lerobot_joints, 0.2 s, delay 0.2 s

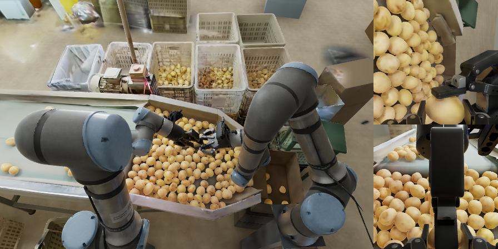R joints -45 -133 -139 63 122 -17, 367 -15 60, 16 89 -43, 98 -18 0, 42. L joints -99 -108 -132 -31 40 1, 365 -18 61, -14 -76 -64, -11 -63 77, 50. Camera -123 36 950, 56 -1 -83, -6 -100 -3
{"right_j1.pos": -45.4, "right_j2.pos": -133.4, "right_j3.pos": -139.3, "right_j4.pos": 62.6, "right_j5.pos": 121.7, "right_j6.pos": -17.3, "right_grip.pos": 48, "left_j1.pos": -99.1, "left_j2.pos": -108.3, "left_j3.pos": -131.9, "left_j4.pos": -31.0, "left_j5.pos": 40.1, "left_j6.pos": 0.8, "left_grip.pos": 57}

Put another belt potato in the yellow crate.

{"right_j1.pos": -56.1, "right_j2.pos": -126.9, "right_j3.pos": -145.8, "right_j4.pos": 48.6, "right_j5.pos": 128.2, "right_j6.pos": -29.6, "right_grip.pos": 2, "left_j1.pos": -89.6, "left_j2.pos": -96.5, "left_j3.pos": -133.4, "left_j4.pos": -49.5, "left_j5.pos": 41.6, "left_j6.pos": 9.6, "left_grip.pos": 79}
